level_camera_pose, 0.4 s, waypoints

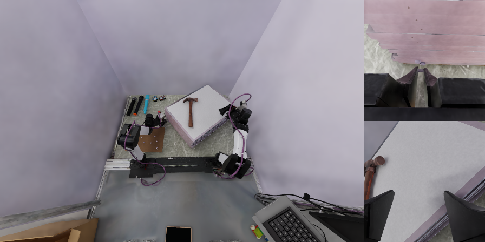R 357 725 520, -18 33 93, 85 52 -2, 87. L -126 917 538, 74 33 59, 62 2 -78, 10. Camera 977, 2 86 51, 100 -3 0
R589681380482533593585552498087 L468729384574533559562502422010

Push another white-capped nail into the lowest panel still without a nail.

R589681380482532593585552498087 L469729385574533559562502421003
